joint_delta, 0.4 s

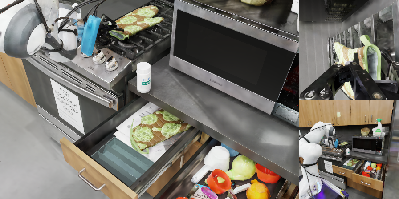R joints 17 53 24 -80 -113 127 29, 778 367 142, 90 -21 -37, -37 4 -93, 40. Camera 127 -497 746, 52 54 -66, 73 -68 2

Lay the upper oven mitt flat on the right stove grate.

R492422511406544494523501
